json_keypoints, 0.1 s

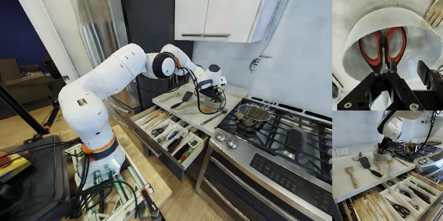R 888 -23 92, 54 16 -83, -9 99 13, 35. Camera 16 -440 567, 52 63 -58, 76 -64 -2
{"arm": {"points": [823.3, -42.5, 190.6, 890.7, -49.9, 87.9, 885.7, 3.9, 95.1]}}

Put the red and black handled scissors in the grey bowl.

{"arm": {"points": [777.5, -34.0, 236.0, 848.2, -61.1, 131.4, 838.4, 32.9, 143.9]}}
